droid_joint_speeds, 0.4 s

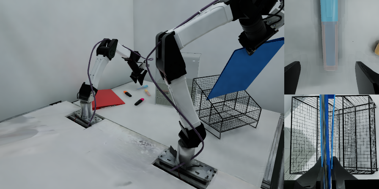R joints -43 67 95 -59 -28 21, 274 -406 409, 87 -11 -48, -38 -76 -52, 6. L joints 14 131 105 -30 11 16, 543 373 60, 56 -9 -83, -16 -99 0, 62. Camera -548 -538 516, 72 58 -37, 63 -78 0

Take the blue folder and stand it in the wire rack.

[0.04, 0.09, 0.02, -0.01, 0.01, -0.02, 1.00, 0.00, 0.00, 0.00, 0.00, 0.00, 0.00, 0.31]
